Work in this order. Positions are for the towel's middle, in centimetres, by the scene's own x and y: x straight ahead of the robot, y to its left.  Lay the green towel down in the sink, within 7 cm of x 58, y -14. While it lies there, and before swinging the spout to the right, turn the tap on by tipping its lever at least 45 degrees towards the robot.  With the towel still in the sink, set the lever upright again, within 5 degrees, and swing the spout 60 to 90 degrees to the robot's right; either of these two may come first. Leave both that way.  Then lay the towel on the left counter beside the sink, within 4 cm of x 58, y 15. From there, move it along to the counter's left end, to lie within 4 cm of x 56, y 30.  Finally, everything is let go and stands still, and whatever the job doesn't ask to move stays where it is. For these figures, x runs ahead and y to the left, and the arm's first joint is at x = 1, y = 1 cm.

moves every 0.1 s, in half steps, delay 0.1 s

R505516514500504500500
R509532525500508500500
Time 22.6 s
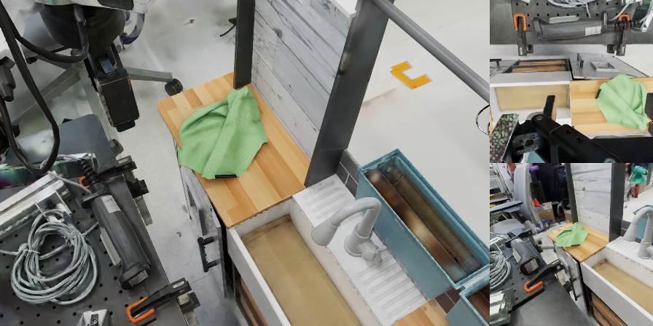C557 R460605339496600504452495587088e360509284

R515554543500514500500
R518568558500518500500
R518570560498518502500
R519572564498520502492
R521574566500520502492
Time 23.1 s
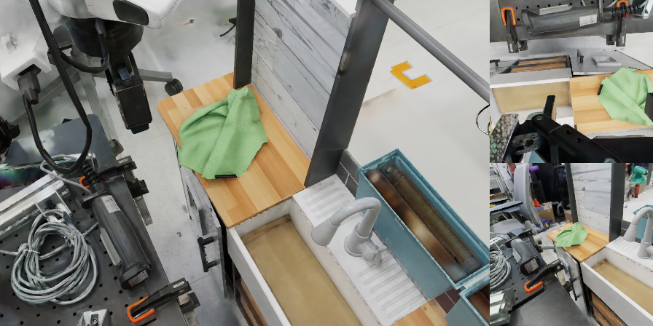C557 R463615346498600503458496591087e367507288

R523574570500522502494
R518554554500516502500
R520554556500518502500
R522554560500518502500
R525562568502522502500
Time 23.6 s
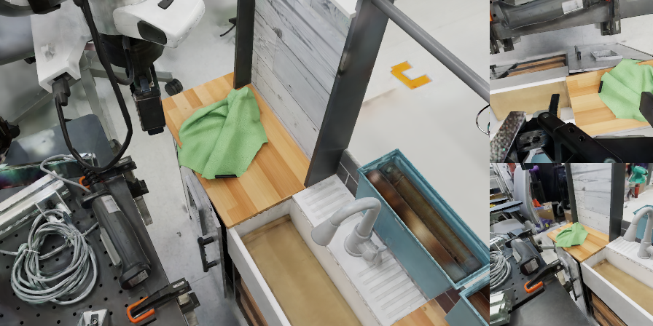C557 R466627355499600502467497595080e379505296

R520550556500516502500
R520556558500518502493
R523560562500518502493
R527566570500520500495
R522552556500516502500
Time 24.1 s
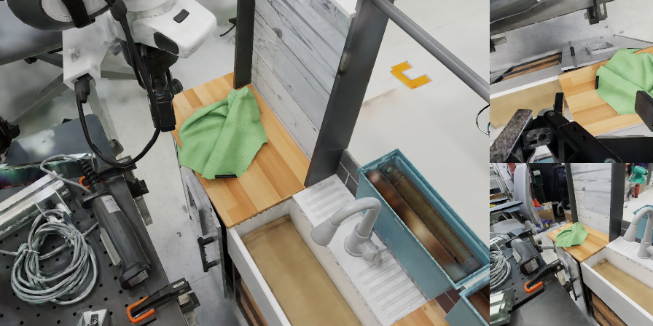C557 R469639365499600503479497598073e392506305

R524558556498516502500
R528560557498516500500
R531568563498518498500
R524556552498514500500
R524560554498516500493
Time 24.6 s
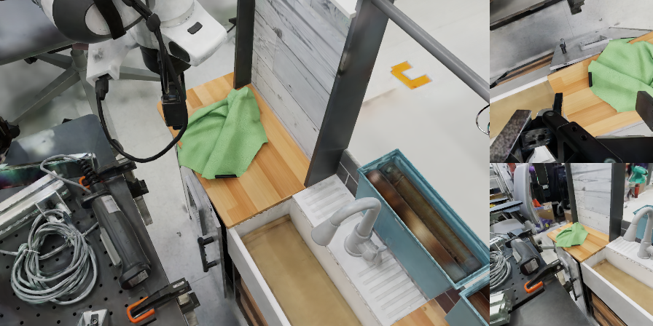C557 R472650374499600503488497599074e404510313

R528562557498518500493
R531570565496520498495
R526556554496514500500
R526562554498514500500
R532564555498516498500
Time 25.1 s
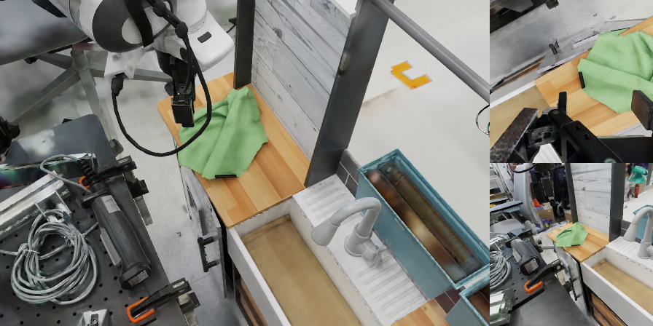C557 R474660383499600503497497600067e415516321

R534572559498520498500
R529558547496516498500
R530562551496516498493
R532566555496516496493
R535572561498518496495
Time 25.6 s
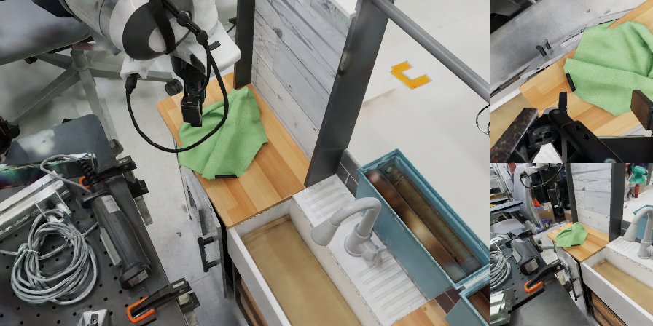C557 R477670391499600502506498600063e423523328

R529558549498514498500
R531564549498516498500
R534566553496518496500
R536570557496518496500
R529560549496514496500
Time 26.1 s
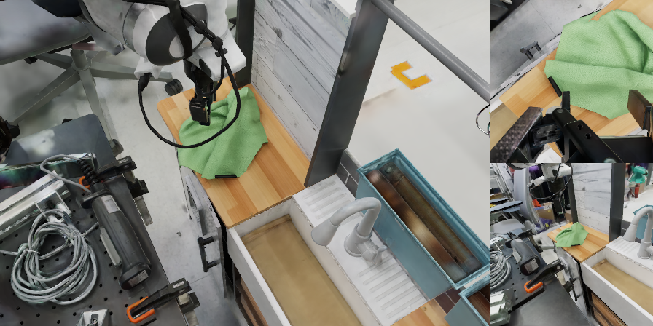C557 R481681400499600502516498599060e429532336

R527556545498512496493
R526548539498512496493
R526542534498512496495
R523536530498510498500
R521530526498508498500
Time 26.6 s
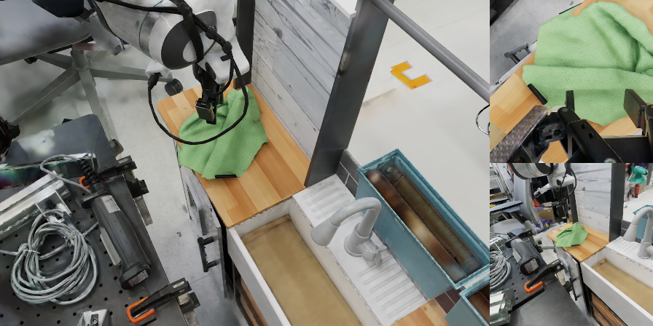C557 R483690407500600502523499597053e432542343

R518526522498508498500
R516522518496508498500
R514520517496508498500
R512520517496506498500
R510520515496506498500
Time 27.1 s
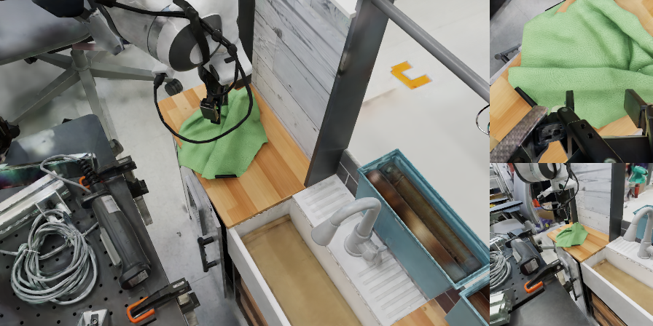C557 R485694410501600502526498597054e434546346

R509514511496506500500
R509510507496504500500
R506506503
R506502499
R504502500
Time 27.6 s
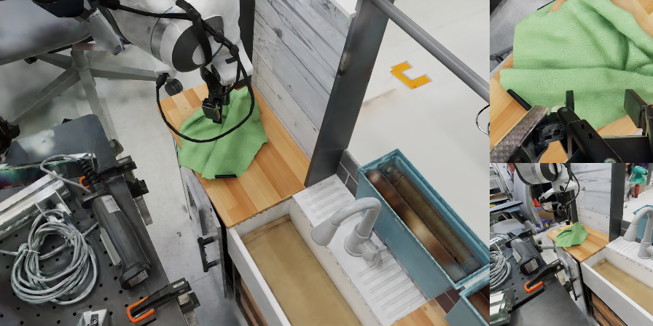C557 R486696412501600502527498596054e434548347

hold
hold
hold
hold
hold
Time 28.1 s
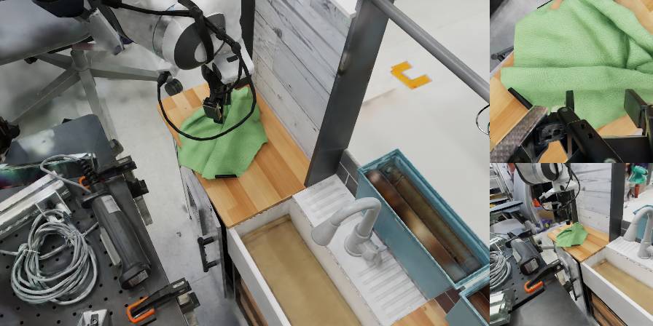C557 R486696412501600500528500596054e434549348

hold
hold
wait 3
R496526498500502500500
R492552499500504500500
R492578499
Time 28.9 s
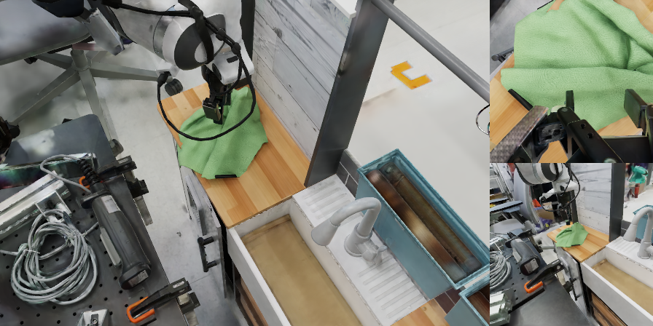C557 R486697412500600499529500596054e434550349

R496594502502504498500
R501592508504504498500
R505586510504502496500
R509570513504502496500
R511558513
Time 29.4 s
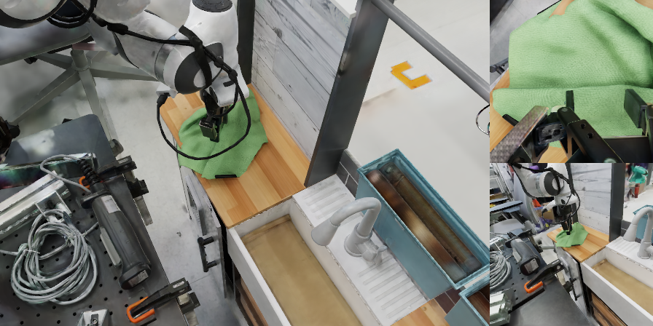C557 R484713410499600498531502595054e436560352

R511536513504502496460
R509520513506500497460
R507516509504500498460
R505516506504500498460
R502518504504500498467
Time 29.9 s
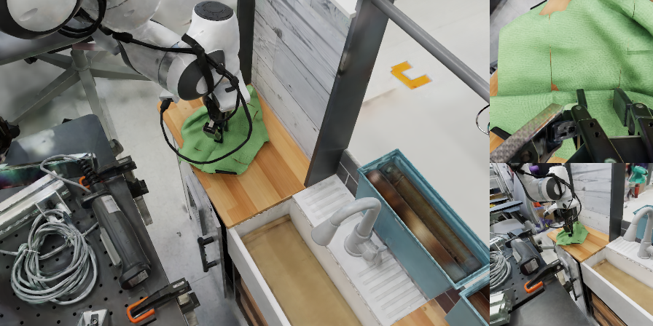C557 R485716411500600499531501595028e437564354

R500520500504500498476
R496520498502500500485
R496514496500500500486
R496514496500500500486
R496514496
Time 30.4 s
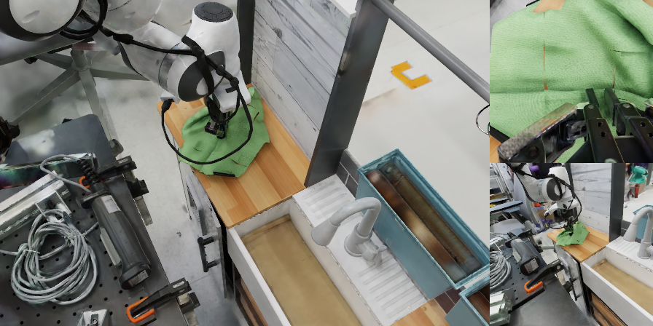C557 R486716412501600500531500595014e437564354

R496514496
R496514496
R496514496
R495490494
R495466492
R492462483
R489462473
R487462467
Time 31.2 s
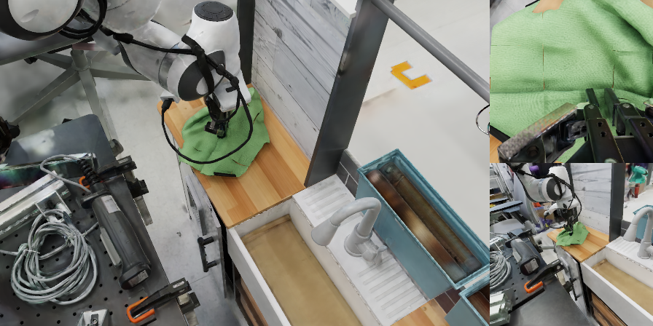C557 R486716412501600500531500595014e437563354

R487462467
R487462469
R487462471
R487462471
R487464473
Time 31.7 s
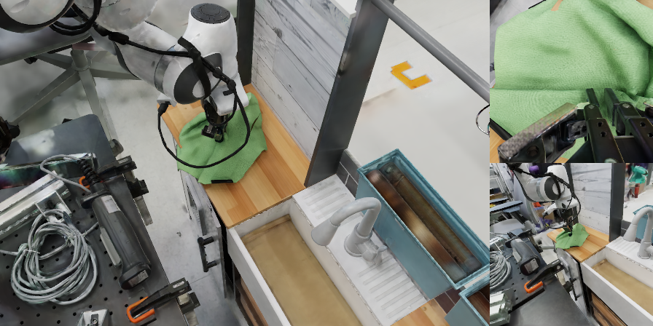C557 R484714408501600499532501595013e436561353

R490464479
R492466483
R495468488
R495470490
R495470490
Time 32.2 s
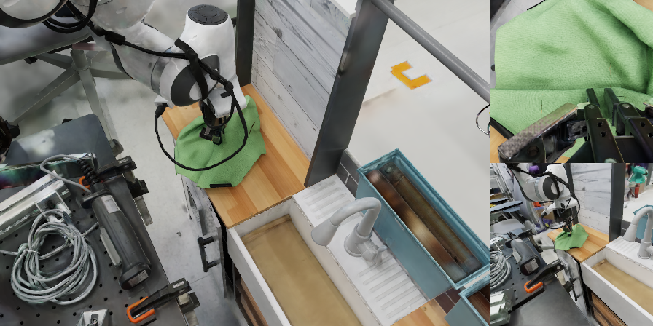C557 R484714406501600499532501595013e436558352

R495470490
R495472492
R495480494
R494488499
R494498501
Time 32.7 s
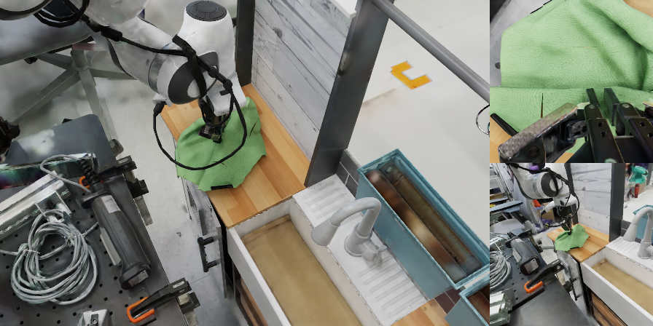C557 R484710405501600499532500595013e435556351

R496504502
R500506504
R502506504
R504506504
R504506504
R504506504
R504506504
R504506504
R504506504
R511506489502490498490
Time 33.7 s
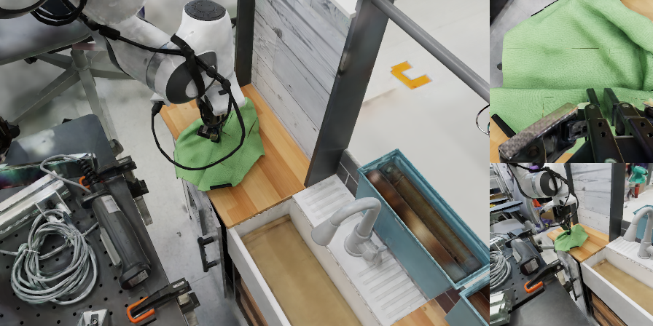C557 R483709404501600500531500595013e436555350

R519504474502482498490
R531502447502468496490
R536500426501458494490
R539498411501450492490
R534494406501448492490
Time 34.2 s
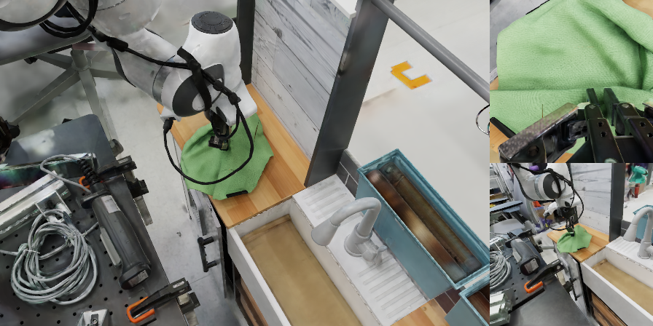C557 R490711396504600502513498599012e440555346

R532490406499446492490
R528484407499444492490
R527480409499444492490
R527478411501444494490
R527478409501448494490
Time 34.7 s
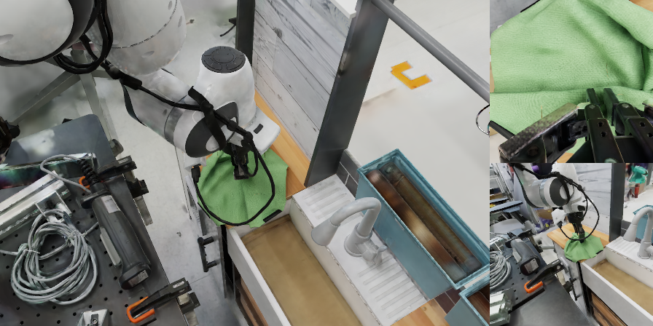C557 R498713381508600504482497598012e446555337

R527478409501452492490
R520480421501460494490
R516482424503470494490
R516482424503478494490
R519482418505482491490
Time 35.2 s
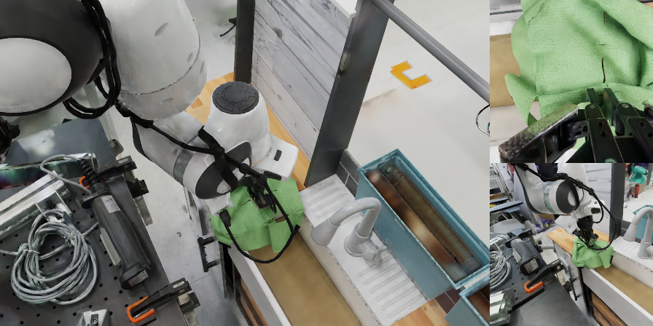C557 R506712366511599509458497591012e452554325

R511484434503486494490
R513484432505492493490
R515486428505494493490
R518488422507496491490
R511490436505496493490
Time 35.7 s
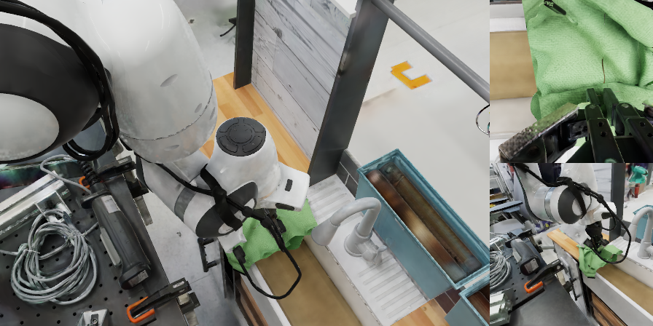C557 R512712350516598513453496588012e455555314

R513494434506496495490
R517496434504496496490
R523498429506496495490
R528502421504498498490
R532504418
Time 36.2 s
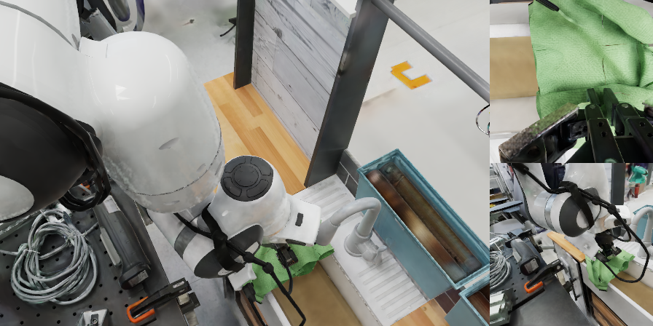C557 R517711336519597516452495588012e458555303

R532506426
R535510428
R537512428
R534512436
R530534443497496506490
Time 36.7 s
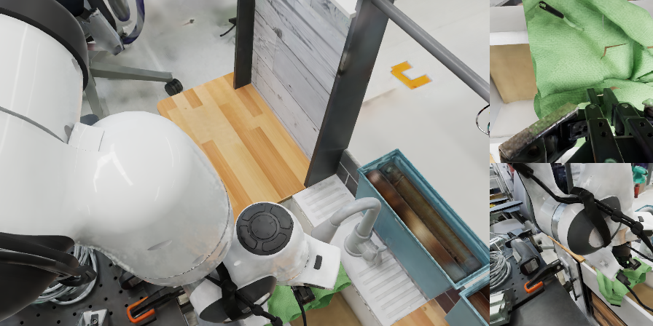C557 R524712322521596517453494588012e459558290

R527554449493494511490
R518576476494494515490
R510588501492494517490
R501588524494496519490
R496584539494496519490
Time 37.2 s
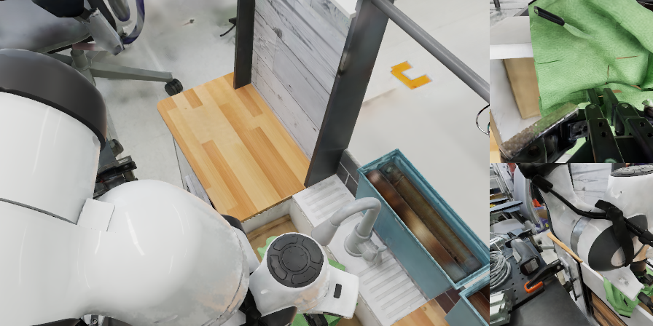C557 R527721314514598515452493588012e460566282

R494574543496496517490
R492570543495498515490
R493554529495498511520
R494536517495498509520
R496520504494498505520
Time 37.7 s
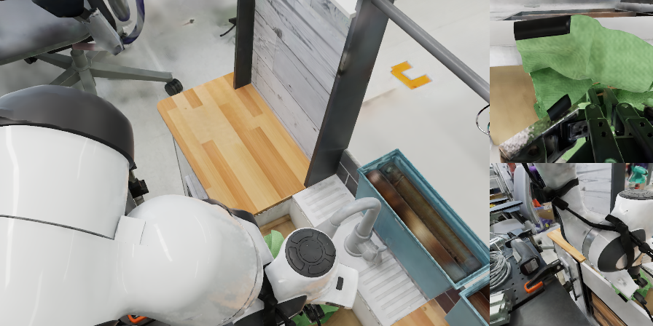C557 R526732321506599515452490587016e463576285

R498508498494498505512
R498504498494498505500
R496504498494498505500
R494504501
R496502502
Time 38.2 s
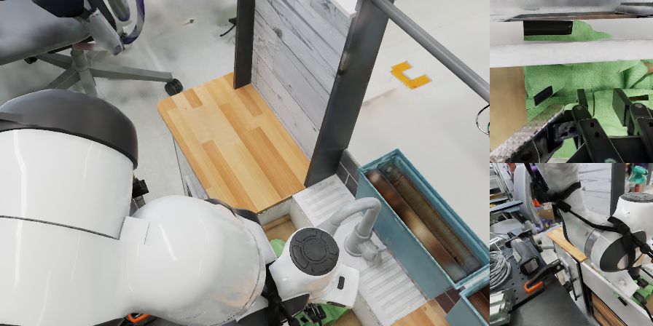C557 R527733321504599514452490587032e463578285

hold
R500502496
R499500494
R499500494
R499466490503500494500
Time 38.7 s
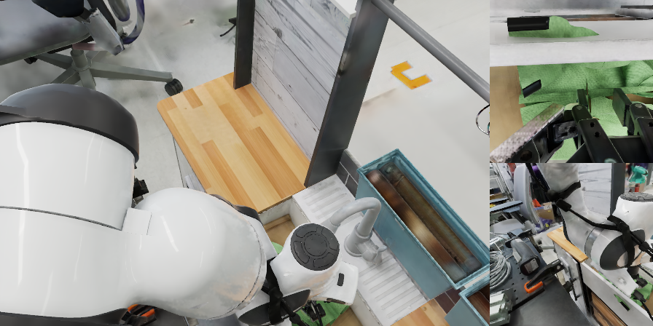C557 R526734322503599513451491587032e463578287

R498434484507500487500
R500404480510490481500
R495382472510480477500
R493386471507466475500
R492398477507458475500
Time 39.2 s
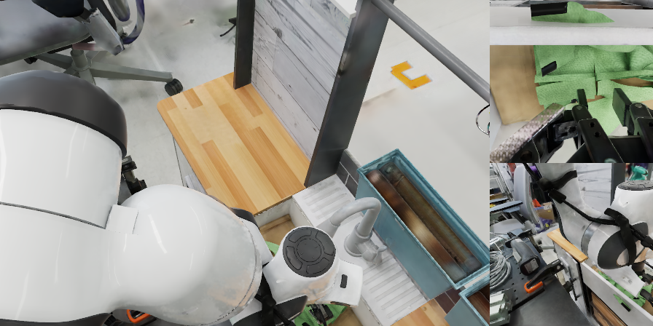C557 R530723317513598516444494583032e461571283

R490410485506452477500
R493420491506450477500
R499426494505450475500
R504428496503450474500
R506434499501450472500
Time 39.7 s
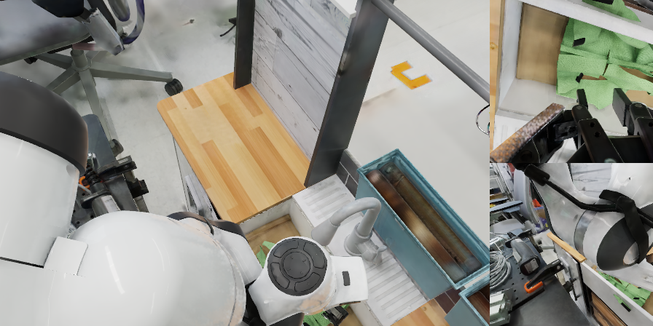C557 R533711313521595521422503563032e457563275

R508436501497450470500
R509440505495452470500
R509440505495452470500
R508442501493452471500
R508442497493452469500
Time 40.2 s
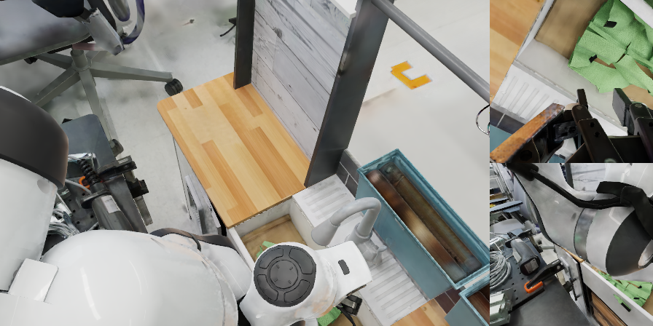C557 R537704313530592524410518540032e456560272

R510442495493452469500
R510444497493452469500
R517444508491452471500
R528446519491452471500
R544446536489452471500
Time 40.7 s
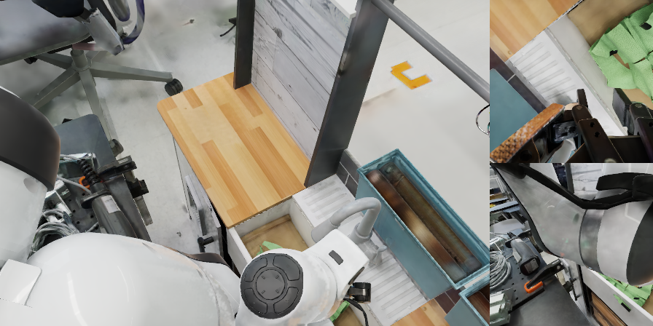C557 R541697312538588527407536511032e455558271

R558448550489452471500
R562452558491456471494
R558462554491460475494
R551474547492466479500
R534486535497476486500
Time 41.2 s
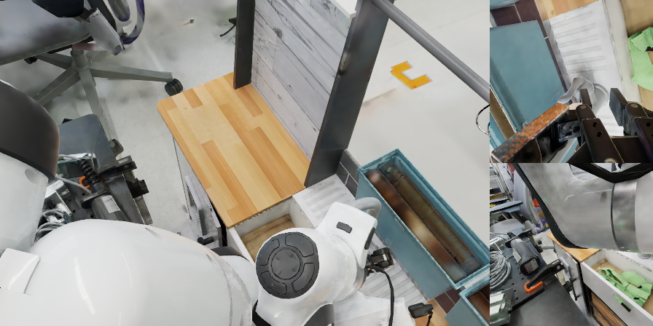C557 R551689319544585530415550483026e455559272

R529488529499480488500
R525488524499482488500
R522486520501484488500
R520486518501486490500
R518488518501486490500
